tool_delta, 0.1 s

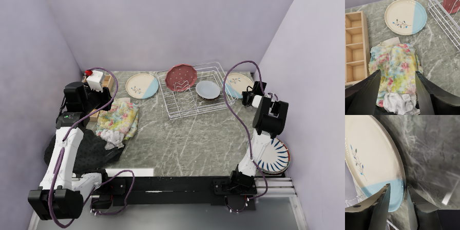R 458 931 700, 27 72 64, 10 64 -76, 28. L -280 675 499, 23 43 87, 97 0 -25, 54. Camera 955, 2 85 52, 100 -2 0

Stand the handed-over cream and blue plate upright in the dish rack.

R498503502499500500492 L500500500500500500500
